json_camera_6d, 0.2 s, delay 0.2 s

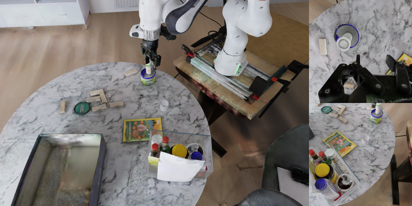R -19 -189 961, 0 62 78, 55 65 -52, 62. Camera 842, 0 -60 -80
{"arm": {"position": [-0.019, -0.189, 0.961], "rotation": [0.835, -0.428, 0.346, 0.550, 0.654, -0.520], "gripper": 0.062}}

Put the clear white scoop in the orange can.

{"arm": {"position": [0.019, -0.139, 0.948], "rotation": [0.895, -0.355, 0.269, 0.445, 0.712, -0.543], "gripper": 0.062}}
